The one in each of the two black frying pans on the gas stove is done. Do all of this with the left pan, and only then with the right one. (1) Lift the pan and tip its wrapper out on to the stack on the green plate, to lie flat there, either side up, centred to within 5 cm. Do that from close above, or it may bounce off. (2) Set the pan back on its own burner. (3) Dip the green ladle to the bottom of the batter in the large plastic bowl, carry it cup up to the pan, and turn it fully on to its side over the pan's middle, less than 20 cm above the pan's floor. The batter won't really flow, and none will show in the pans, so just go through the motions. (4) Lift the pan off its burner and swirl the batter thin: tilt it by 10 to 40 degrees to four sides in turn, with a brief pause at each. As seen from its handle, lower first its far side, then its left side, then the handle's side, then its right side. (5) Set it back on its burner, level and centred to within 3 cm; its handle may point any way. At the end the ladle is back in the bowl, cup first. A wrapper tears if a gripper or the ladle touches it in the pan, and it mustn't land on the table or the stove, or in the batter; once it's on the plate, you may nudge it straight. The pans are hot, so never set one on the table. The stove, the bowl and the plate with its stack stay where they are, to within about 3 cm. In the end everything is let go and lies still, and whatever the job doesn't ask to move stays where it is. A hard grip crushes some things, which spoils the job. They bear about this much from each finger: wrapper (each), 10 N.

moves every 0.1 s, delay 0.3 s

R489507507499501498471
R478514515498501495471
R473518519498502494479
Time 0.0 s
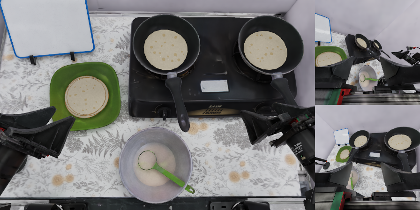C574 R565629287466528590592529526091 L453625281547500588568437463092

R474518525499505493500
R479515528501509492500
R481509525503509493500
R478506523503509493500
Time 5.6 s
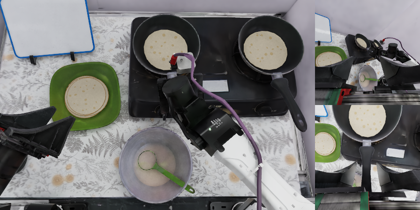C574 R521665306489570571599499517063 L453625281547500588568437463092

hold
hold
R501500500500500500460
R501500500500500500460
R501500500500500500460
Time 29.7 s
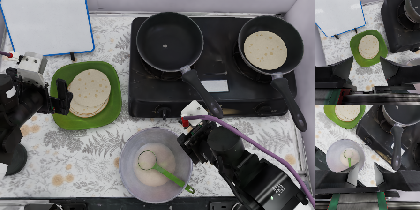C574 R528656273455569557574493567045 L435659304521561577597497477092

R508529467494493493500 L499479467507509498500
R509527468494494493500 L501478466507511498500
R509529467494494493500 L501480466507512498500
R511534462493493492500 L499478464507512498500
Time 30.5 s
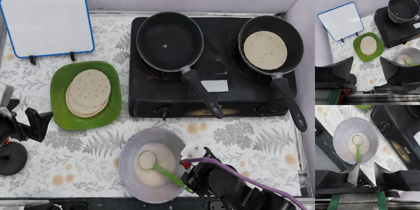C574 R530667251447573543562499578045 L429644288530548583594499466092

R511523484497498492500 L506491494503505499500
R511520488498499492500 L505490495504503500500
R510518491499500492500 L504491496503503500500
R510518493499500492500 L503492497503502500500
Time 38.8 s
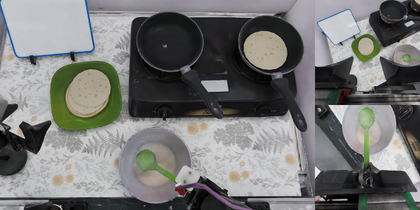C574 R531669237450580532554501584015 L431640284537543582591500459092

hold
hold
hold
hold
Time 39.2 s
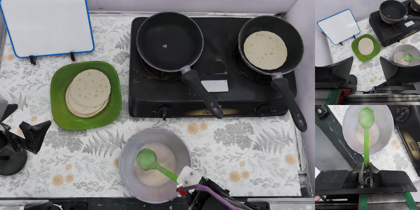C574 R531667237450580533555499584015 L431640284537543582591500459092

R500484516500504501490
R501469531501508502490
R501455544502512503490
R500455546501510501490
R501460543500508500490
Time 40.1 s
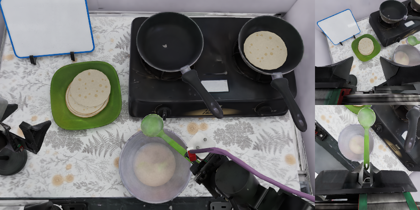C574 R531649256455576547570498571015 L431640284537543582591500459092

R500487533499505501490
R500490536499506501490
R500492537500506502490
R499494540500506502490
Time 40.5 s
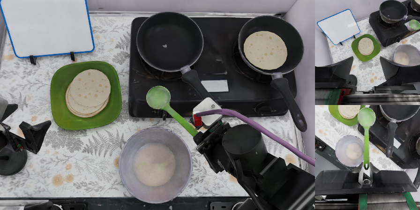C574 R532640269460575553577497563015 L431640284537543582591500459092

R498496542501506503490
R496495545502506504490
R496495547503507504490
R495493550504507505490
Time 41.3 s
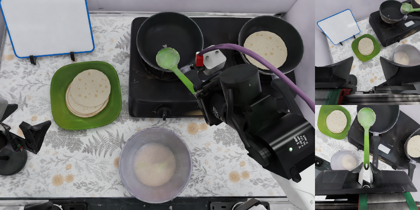C574 R533637294469575558587497549015 L431640284537543582591500459092

R499493538504508505490
R499495525506504497490
R499494515508501489490
R498493509510498482490
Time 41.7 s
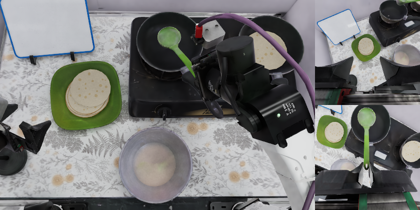C574 R532636307472573562590498543015 L431640284537543582591500459092

R497495505511495477490
R500499504510495474490
R504501504510496472490
R506501505510497472490
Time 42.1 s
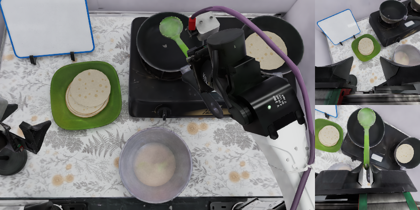C574 R531635311479571567590487542015 L431640284537543582591500459092

R506502505510497471490
R506503505510497471490
R505506506510497471490
R504507506510496471490
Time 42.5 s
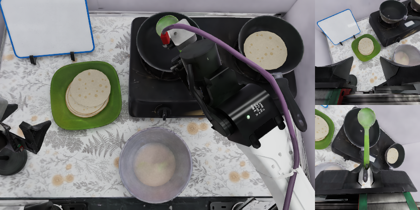C574 R529634311489568573582465545015 L431640284537543582591500459092

R503504507511496471490
R503500506512496472490
R503497505512497473490
R504495504513497473490
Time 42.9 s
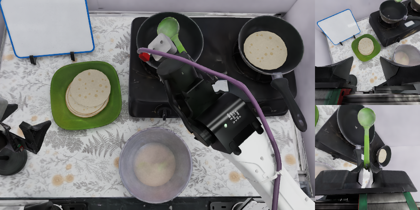C574 R529635310504562578565439546015 L431640284537543582591500459092

R505493503514497473490
R506493503514497473490
R506489501514496475490
R506486501515496476490
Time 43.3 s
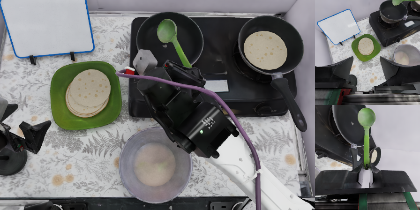C574 R527637311514553584542421544015 L431640284537543582591500459092

R506485500516496476490
R505485500516497476490
R504486500515497476490
R503486500515497476490
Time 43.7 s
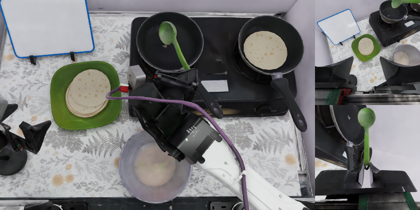C574 R527639311520541589516409538015 L431640284537543582591500459092

R504487499515496476490
R504486498515496476490
R503484497515496477490
R503482497513498485490
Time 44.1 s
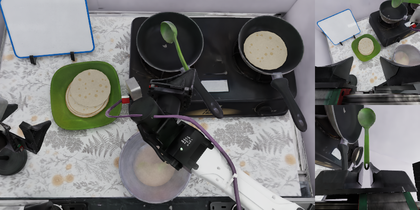C574 R527640312522526594489405529015 L431640284537543582591500459092

R503482497510499493490
R504482497508500499490
R505488496505500501490
R506494496503500501490
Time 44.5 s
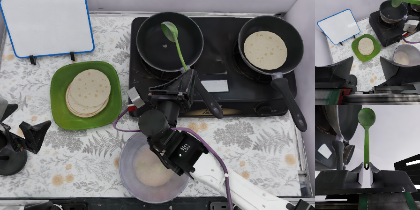C574 R526640312521512597465408519015 L431640284537543582591500459092

R506497496
R505498496
R503499498
hold
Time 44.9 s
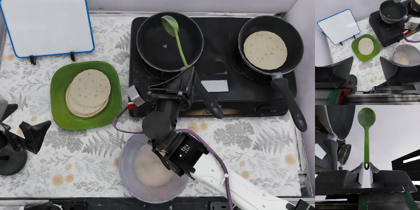C574 R526636312521508597465408515015 L431640284537543582591500459092

R500503500
R500503500
hold
hold
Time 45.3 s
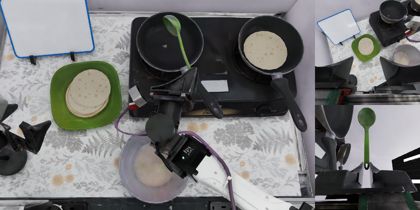C574 R527635311521506597466407514015 L431640284537543582591500459092

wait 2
R500500501497502508490
R500499501494503515490
R501497501492505522490
R501494501491506527490
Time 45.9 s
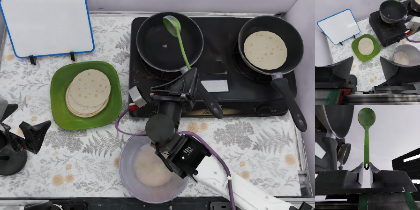C574 R527636311521507597466407514015 L431640284537543582591500459092

R502501495488505526490
R502509490484504525490
R501514479480502522490
R502514471478502521490
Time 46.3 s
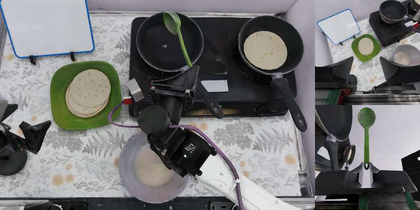C574 R528631311523515596487403518015 L431640284537543582591500459092

R502512460476500519490
R501511452475499518490
R502511460479499513490
R505507458480500513490
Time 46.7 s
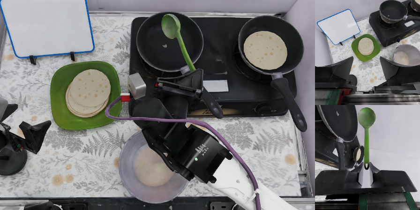C574 R528629307519530593509405528015 L431640284537543582591500459092

R507503455480500514490
R506499461484500513490
R506499457483500515490
R508503453482500516490
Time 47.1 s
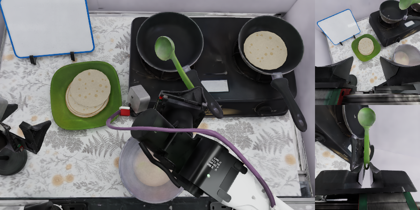C574 R527631295510551585525415547015 L431640284537543582591500459092

R506503461484500512490
R505510460484500513490
R505516459484500514490
R503519462485500513490
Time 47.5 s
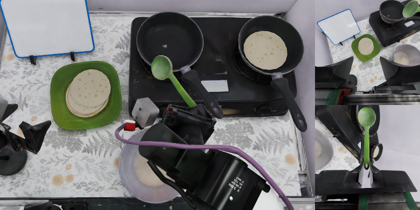C574 R528630283501563577535427559015 L431640284537543582591500459092

R503527461484499512490
R502532463484499512490
R500539462483499512490
R496539462484499514490
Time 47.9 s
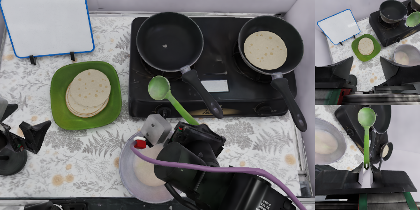C574 R530633273491571569544440567015 L431640284537543582591500459092

R493536464485500516490
R491536465485500517490
R490525475488500513490
R490525475488500513490
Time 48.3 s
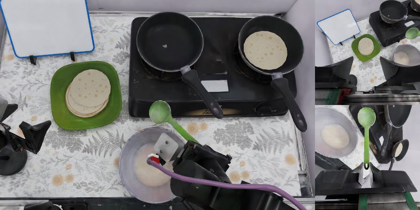C574 R533642263484579560547453575015 L431640284537543582591500459092

R489526473488499514490
R492534467486499514490
R492524474489499512490
R491524476490499512490
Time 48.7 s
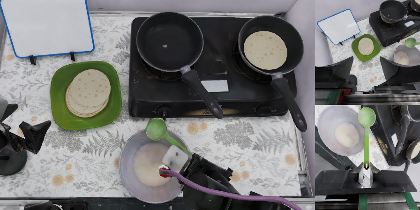C574 R533652253473582550553469579015 L431640284537543582591500459092

R489528477490499512490
R491536475489499511490
R492538477490499511490
R490538481492499512490
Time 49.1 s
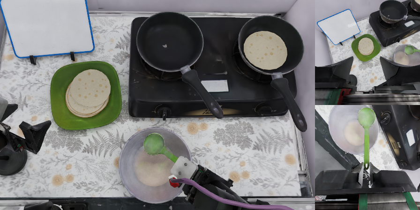C574 R534661245463583542555483582015 L431640284537543582591500459092

R490532486494499510490
R489529491496499508490
R487524496498500507490
R488524498498500505490
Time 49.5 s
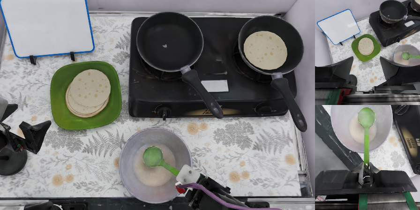C574 R535674239456583535555493583015 L431640284537543582591500459092

R490520499498500503490
R489514500499500503490
R489511500499499503490
R491511500
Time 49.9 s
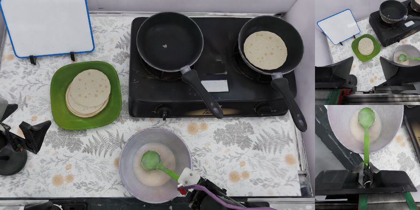C574 R534682237452581534555497583015 L431640284537543582591500459092

R493510500
R493509500
R493509500
R494510500
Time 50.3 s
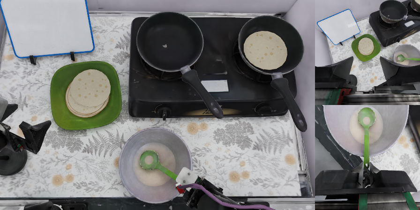C574 R533687237451580535555498583015 L431640284537543582591500459092

R495508499
R496505499
R496503499
R496502499
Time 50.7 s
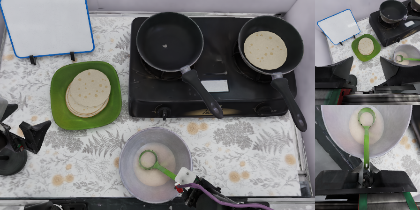C574 R532689238450579535555498583015 L431640284537543582591500459092

R497503499
R497503499
R498503499
R499503499
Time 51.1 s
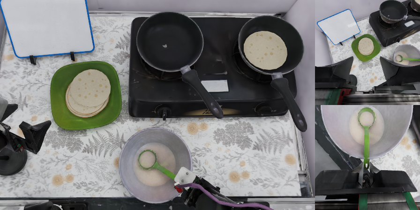C574 R532690238449579535555499583015 L431640284537543582591500459092

hold
hold
hold
hold
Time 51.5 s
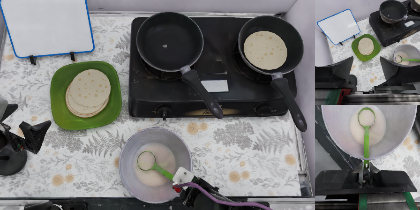C574 R531690237449580533554500584015 L431640284537543582591500459092

hold
R501500500500501499526
R500500500500501499526
R501500500500500499524
R501499501
R501498501
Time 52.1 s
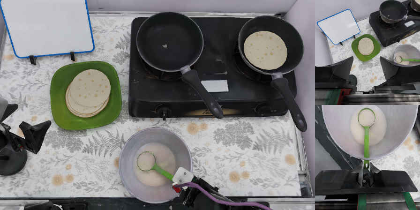C574 R531691237449580533554500584027 L431640284537543582591500459092

hold
hold
R501479504501501500522
R502460507501502501522
R502446520503504503516
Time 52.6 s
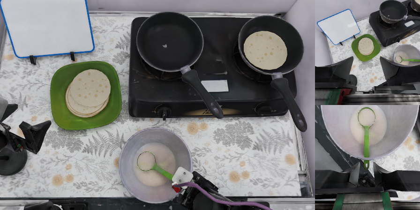C574 R531691237450580533554500584040 L431640284537543582591500459092

R504444530504506504500
R507453539505507503500
R507458543505506502500
R503458547506505504500
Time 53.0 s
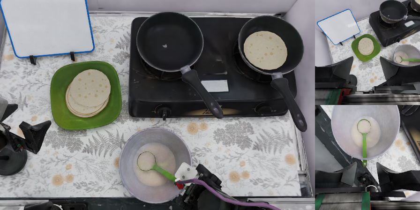C574 R530679242448577538559500581061 L431640284537543582591500459092

R500456550507504506500
R498454552508504507500
R495450554510504509500
R494453550511504509500
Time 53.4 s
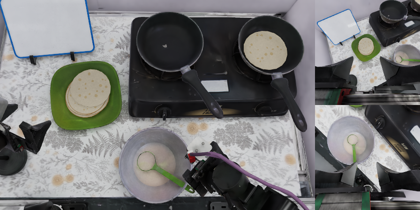C574 R534666257453573549570497571061 L431640284537543582591500459092

R495459546511504509500
R497464540511503509500
R500468542511504509500
R502471545511505509500
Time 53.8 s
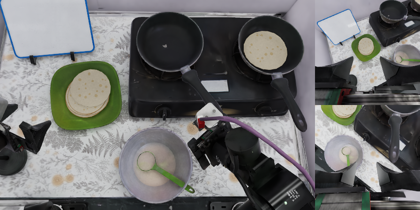C574 R535656274455568558577497563061 L431640284537543582591500459092

R502473544512505509500
R498476531510502508500
R498478527511501507500
R499480524510501507500
